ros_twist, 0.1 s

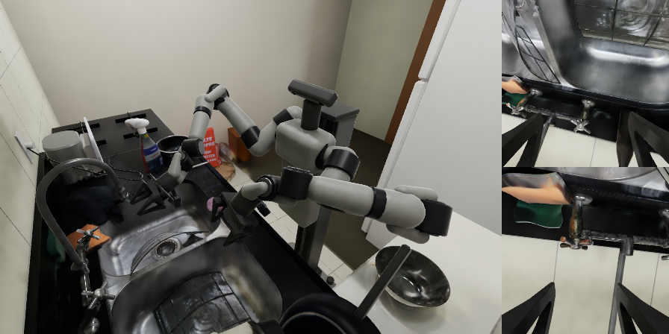R 600 -117 330, 92 7 -39, -12 99 -11, 52. L 445 124 352, 54 -23 -81, 3 97 -25, 72. Base. Camera 619 521 843, -46 -69 -56, -83 56 0

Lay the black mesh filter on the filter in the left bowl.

right_twist: {linear: {x: -0.159, y: -0.050, z: 0.049}, angular: {x: 0.11, y: 0.33, z: -0.20}}
right_gripper: {position: 0.052}
left_twist: {linear: {x: 0.116, y: -0.116, z: -0.091}, angular: {x: -0.64, y: 0.30, z: -0.06}}
left_gripper: {position: 0.063}
cmd_vel: {linear: {x: 0.000, y: 0.000}, angular: {z: 0.00}}
